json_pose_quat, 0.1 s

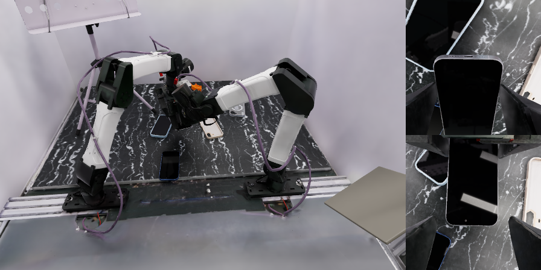R 257 -2 130, 79 29 -54, 35 -94 1, 84. L 355 34 97, 26 11 -96, 34 -94 -1, 71. Camera -503 -10 719, 75 -6 -66, -9 -100 0
{"right": {"position": [0.257, -0.002, 0.130], "rotation": [0.082, -0.864, -0.158, -0.470], "gripper": 0.084}, "left": {"position": [0.355, 0.034, 0.097], "rotation": [0.031, -0.975, -0.171, -0.140], "gripper": 0.071}}

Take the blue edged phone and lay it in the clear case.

{"right": {"position": [0.260, 0.000, 0.126], "rotation": [0.085, -0.864, -0.157, -0.471], "gripper": 0.085}, "left": {"gripper": 0.055}}
